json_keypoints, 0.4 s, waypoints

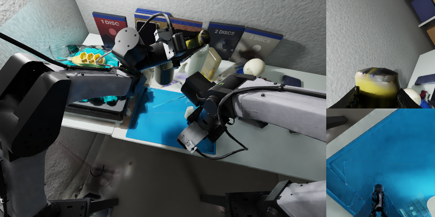R 222 -143 38, 1 0 -100, 74 67 0, 7. L 402 -120 264, 13 -96 26, -79 -26 -55, 30. Camera 48 -1 549, 47 -3 -88, -4 -100 2
{"right": {"points": [221.5, -142.4, 158.3, 212.1, -151.9, 38.3, 232.5, -133.7, 38.3]}, "left": {"points": [385.9, -5.4, 232.1, 382.3, -126.5, 250.2, 421.6, -113.4, 277.5]}}

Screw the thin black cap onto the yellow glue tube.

{"right": {"points": [255.1, -163.4, 324.1, 283.4, -147.2, 208.2, 296.6, -133.8, 215.0]}, "left": {"points": [386.0, -5.3, 232.2, 394.1, -122.6, 258.4, 409.9, -117.3, 269.4]}}
